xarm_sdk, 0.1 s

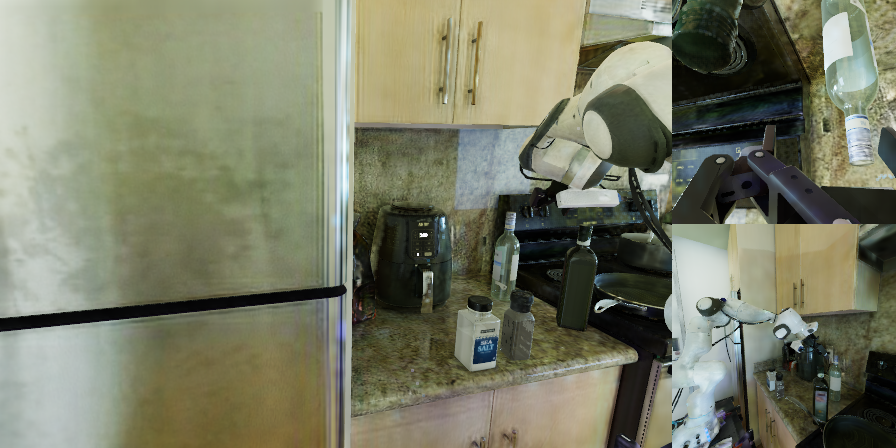R 577 -319 330, 56 -33 -76, 48 88 -3, 75. Camera -167 661 530, 91 -36 -22, -37 -93 0
arm.set_servo_cartesian([576.6, -319.1, 330.1, -178.0, 40.7, 152.5])
arm.set_gripper_position(724)

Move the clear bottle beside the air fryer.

arm.set_servo_cartesian([611.6, -311.0, 334.3, -179.8, 42.0, 152.9])
arm.set_gripper_position(716)
